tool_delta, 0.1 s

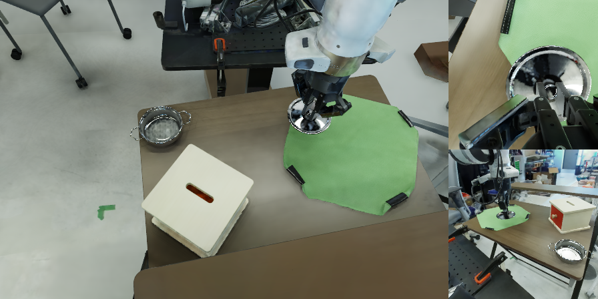R 194 571 390, 0 100 2, 67 1 -74, 18. Camera 642, 0 89 46, 100 -1 0

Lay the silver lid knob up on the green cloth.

R525540495498499503482
